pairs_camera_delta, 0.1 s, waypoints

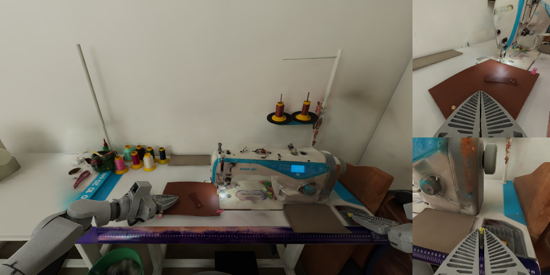R 554 292 608, -18 10 98, 98 -8 19, 7. L -135 268 721, 67 13 74, 67 35 -66, 0. Base. Camera 583, 0 -89 -45

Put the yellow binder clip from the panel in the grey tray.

R: position x=+3 y=+0 z=+1 rotation rx=-0.1 ry=-0.7 rz=-0.4 grip=-7 | L: position x=-2 y=+5 z=+2 rotation rx=-0.1 ry=-0.2 rz=-0.1 | base forward=-1 left=+0 turn_left=+0.0
